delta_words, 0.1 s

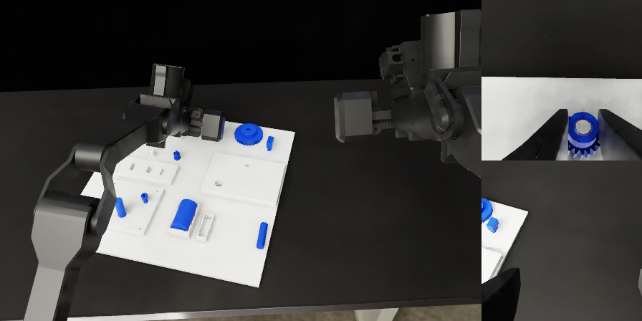R 207 433 494, -5 64 77, 100 -2 8, 58. L -119 684 756, 17 65 74, 97 0 -22, 13. Camera 716, -1 73 68, 100 1 0

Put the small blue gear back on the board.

R right 0 open 1 L right 1 up 15 tipaway 0 close 4
